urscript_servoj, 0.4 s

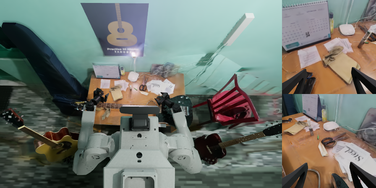R joints 22 -27 2 114 -11 -16 35, 460 -177 142, 66 66 -37, 71 -71 1, 79. L joints -24 26 12 -116 15 30 28, 480 321 159, 79 -37 -49, -42 -91 1, 82. Camera -29 4 1445, 36 -1 -93, 1 -100 2
servoj([0.3871, -0.4641, 0.0277, 1.9895, -0.1952, -0.2861, 0.6024]) # right
rq_move(31) # right
servoj([-0.4222, 0.4475, 0.2025, -2.0234, 0.2680, 0.5314, 0.4815]) # left
rq_move(23) # left

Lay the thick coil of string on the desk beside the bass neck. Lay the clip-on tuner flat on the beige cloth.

servoj([0.2707, -0.5871, 0.1111, 1.9359, -0.1795, -0.3406, 0.7568]) # right
rq_move(54) # right
servoj([-0.3705, 0.5982, 0.1823, -1.9703, 0.2731, 0.6039, 0.6108]) # left
rq_move(42) # left
